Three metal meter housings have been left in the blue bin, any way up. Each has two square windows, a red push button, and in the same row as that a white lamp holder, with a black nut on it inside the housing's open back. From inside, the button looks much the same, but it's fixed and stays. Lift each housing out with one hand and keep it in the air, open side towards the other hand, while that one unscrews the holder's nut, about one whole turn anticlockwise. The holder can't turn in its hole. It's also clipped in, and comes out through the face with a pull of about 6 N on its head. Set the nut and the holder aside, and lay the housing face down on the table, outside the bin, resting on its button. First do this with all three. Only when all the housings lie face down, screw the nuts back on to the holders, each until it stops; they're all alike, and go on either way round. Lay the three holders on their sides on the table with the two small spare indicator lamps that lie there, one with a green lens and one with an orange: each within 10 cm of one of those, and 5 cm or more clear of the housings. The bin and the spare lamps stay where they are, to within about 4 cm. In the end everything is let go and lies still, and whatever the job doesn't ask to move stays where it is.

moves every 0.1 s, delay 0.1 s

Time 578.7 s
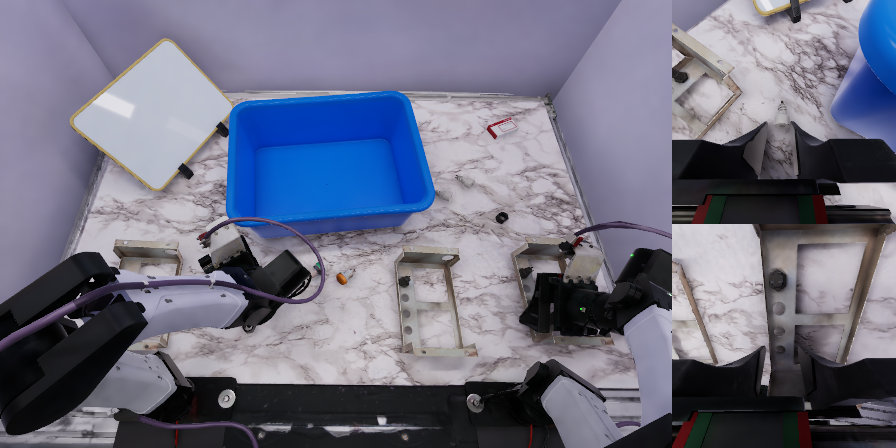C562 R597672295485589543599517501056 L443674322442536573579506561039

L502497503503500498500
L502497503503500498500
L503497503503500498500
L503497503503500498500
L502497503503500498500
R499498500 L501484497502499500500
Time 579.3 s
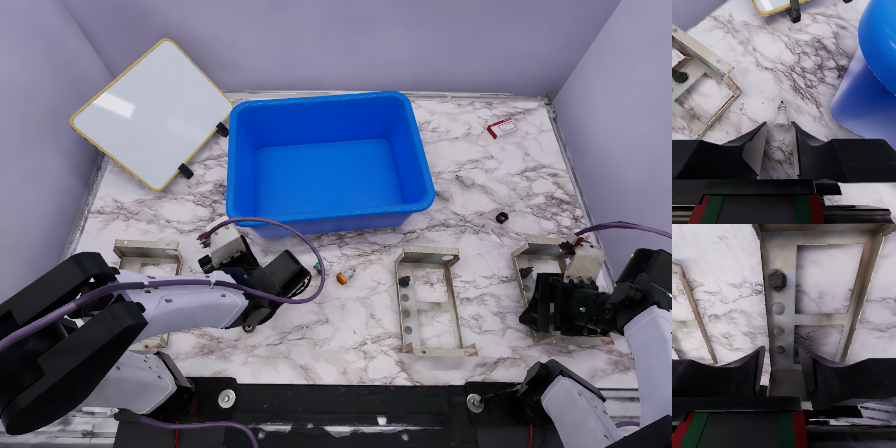C562 R597672295485589543599517501056 L444674323442537573579505561039

R500495500 L501471490500499501500
R501482498499500501500 L504463490504499504500
R502469496498500501500 L510459494508500504500
R505455499 L505471497507499506500
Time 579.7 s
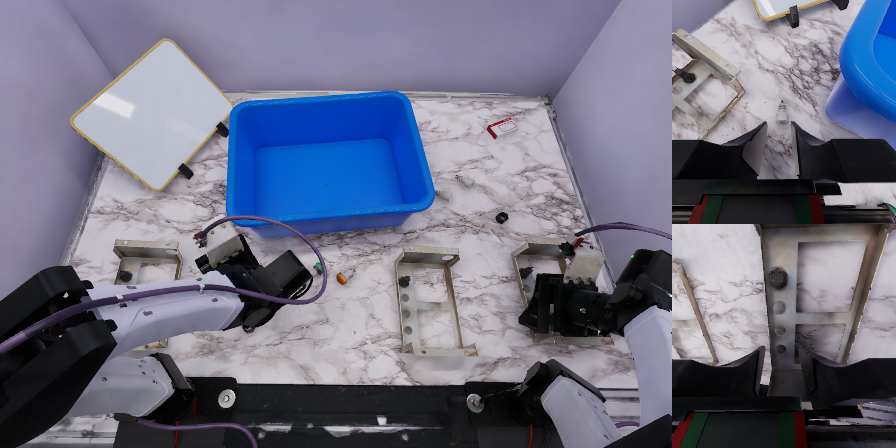C562 R596671294484589542598518500056 L447667320444538574580501560039

R508446503 L497480498506498507500
R507446502501499500500 L493485500505498507500
R503460498 L495487502505499507500
R498467507495499502500 L498487504505500506500
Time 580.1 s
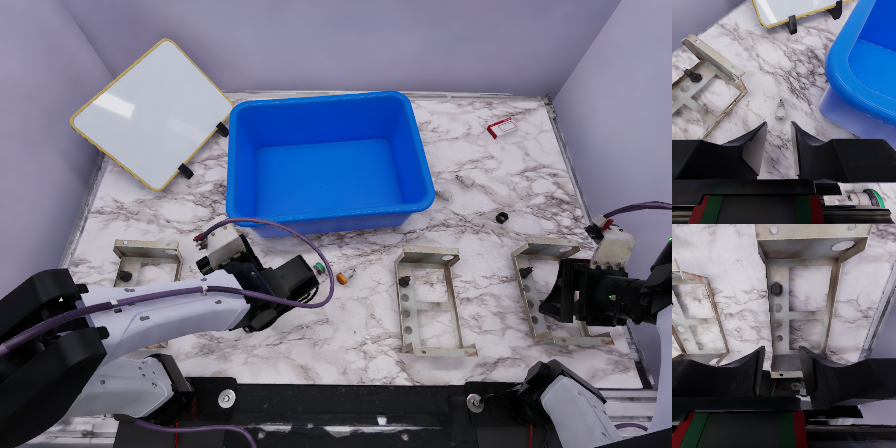C562 R601655296487588545599515500056 L446665319442536573579501561039

R494470517490500503500 L499488505505500506500
R494467527488501502500 L500489505504500505500
R496474534487502500500 L500492504503500503500
R496481535486504498500 L499495502
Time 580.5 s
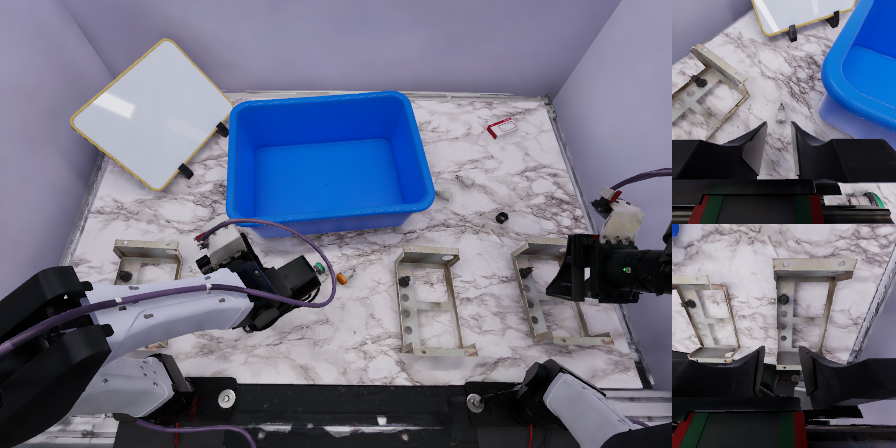C562 R599648305481591537598519503056 L446663320441531575579502561039

R496484537486503496500 L499498500
R498487527489504496500
R499490528489504494500
R498491529489504493500
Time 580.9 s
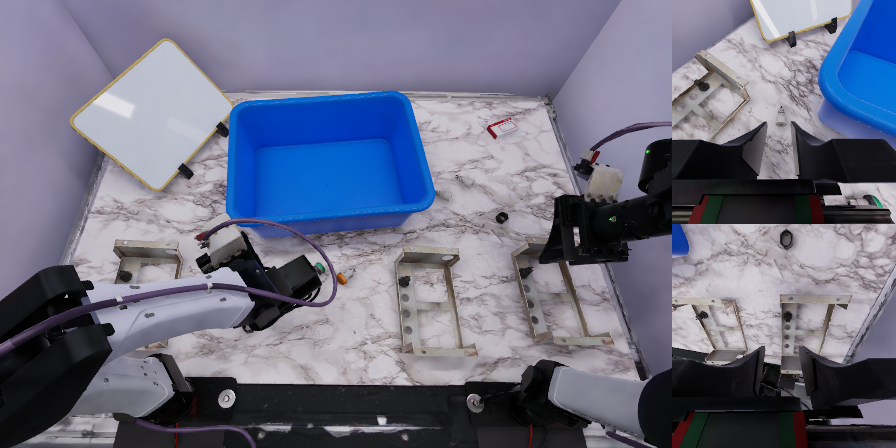C562 R598646315481595527598519502056 L446662320441530575579503561039

R496490539488502493500
R498492531490502494500
R499497528490502493500
R498499528490502492500
